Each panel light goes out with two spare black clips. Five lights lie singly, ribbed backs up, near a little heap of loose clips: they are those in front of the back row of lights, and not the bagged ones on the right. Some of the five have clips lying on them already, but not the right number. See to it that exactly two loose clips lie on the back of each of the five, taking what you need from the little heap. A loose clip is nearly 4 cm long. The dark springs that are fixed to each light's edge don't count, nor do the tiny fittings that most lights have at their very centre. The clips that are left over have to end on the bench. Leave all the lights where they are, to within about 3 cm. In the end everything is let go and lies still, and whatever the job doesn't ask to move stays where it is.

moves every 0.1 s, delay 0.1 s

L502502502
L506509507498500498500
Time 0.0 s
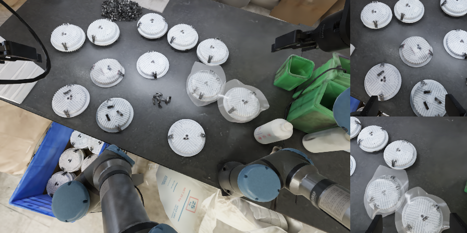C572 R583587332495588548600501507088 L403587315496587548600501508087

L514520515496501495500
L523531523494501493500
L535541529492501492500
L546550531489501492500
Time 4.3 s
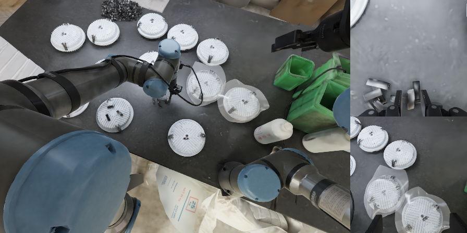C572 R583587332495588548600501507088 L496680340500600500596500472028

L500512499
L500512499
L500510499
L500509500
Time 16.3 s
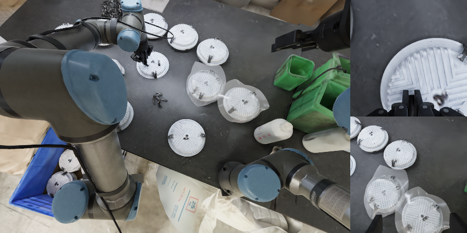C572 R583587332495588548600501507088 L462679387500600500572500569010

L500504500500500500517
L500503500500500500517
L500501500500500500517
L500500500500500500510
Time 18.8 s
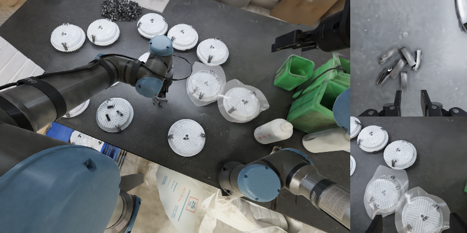C572 R583587332495588548600501507088 L492675338500600500536500593028

L501499497
hold
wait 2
L500505500
L500511500
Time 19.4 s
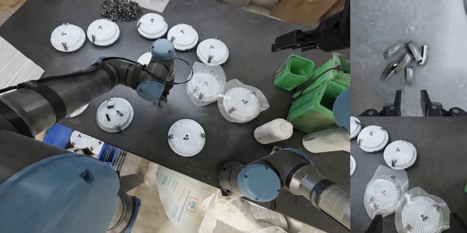C572 R583587332495588548600501507088 L494676335500600500533500594028

L500514500
L499514500
L499515500
L499514500
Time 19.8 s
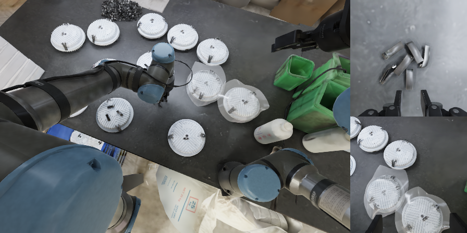C572 R583587332495588548600501507088 L494680335500600500533500594028

L500513500
L500512500
L500512500
L499511499
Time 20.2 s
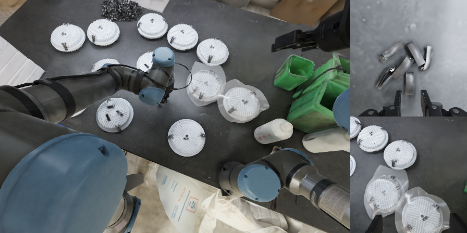C572 R583587332495588548600501507088 L494685335500600500533500594028

L499510499
L499509500
L500507500
L500506500
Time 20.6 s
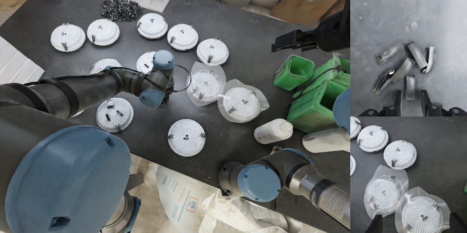C572 R583587332495588548600501507088 L494688335500600500533500594028

L500504500500500500471
L499503500500500500471
L499501500500500500472
L499501499500500500488
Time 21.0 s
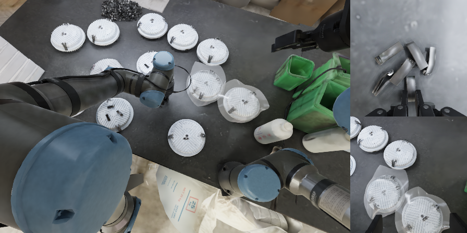C572 R583587332495588548600501507088 L494689335500600500533500594011

L500495500500500500489
L500489500500500500489
L501475499500500500489
L501465497
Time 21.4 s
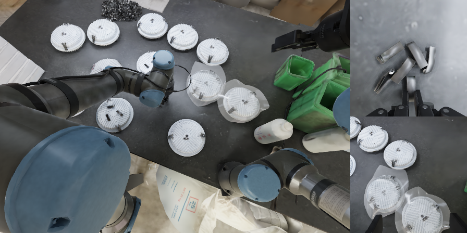C572 R583587332495588548600501507088 L494686335500600500533500594010

L506457488
L511456481
L509471485
L504487494
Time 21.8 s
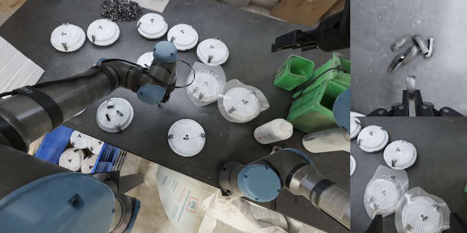C572 R583587332495588548600501507088 L496672330500600500533500594010

hold
hold
L510501491500506500490
L535503466500521500490
L563506432500541500490
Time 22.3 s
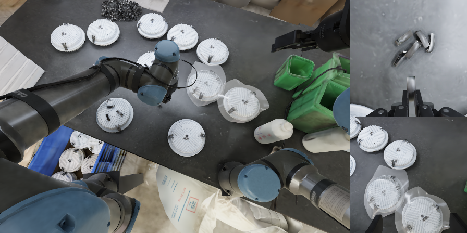C572 R583587332495588548600501507088 L499671327500600500538500593010

L577507403500555500490
L573508391500559500490
L556507398500553500490
L533505428500536500490
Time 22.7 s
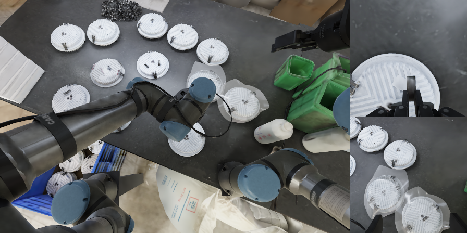C572 R583587332495588548600501507088 L522673299500600500582500557010

L513502466500517500490
L503500493500504500490
hold
hold
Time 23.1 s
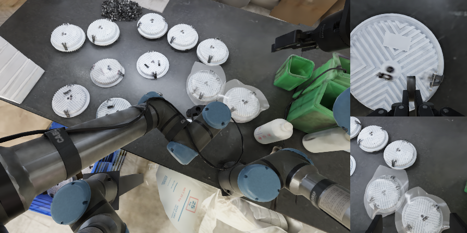C572 R583587332495588548600501507088 L531674281500600500596500529010

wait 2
L498506500
L496511500
L496515500
L498514500
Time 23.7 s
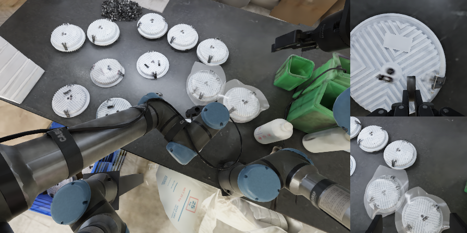C572 R583587332495588548600501507088 L530676281500600500596500529010

L500511500
L500508500
L500504500500500500518
L499503499500500500518
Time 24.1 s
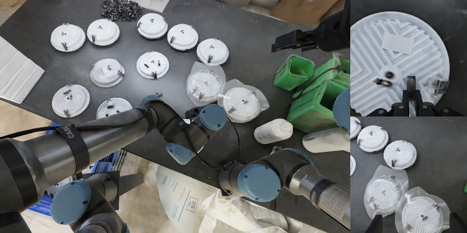C572 R583587332495588548600501507088 L530680281500600500596500529010

L499501499500500500518
L499501499500500500510
L500492500
L500484500
